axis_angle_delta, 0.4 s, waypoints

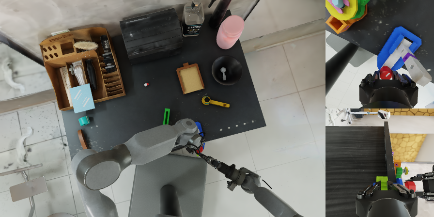R 360 -84 -49, 37 93 0, -3 1 100, 18. L 387 -70 31, -21 -31 -93, 80 -60 2, 35. Camera 421 114 1150, 12 1 -99, 14 -99 1

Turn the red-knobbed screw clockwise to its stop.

right position: 0.0 -0.1 0.0; rotation: -0.18 -0.53 -0.83 0.6; gripper: 3.7
left position: -0.2 0.0 -0.1; rotation: 0.06 0.03 -1.00 0.8; gripper: 5.0
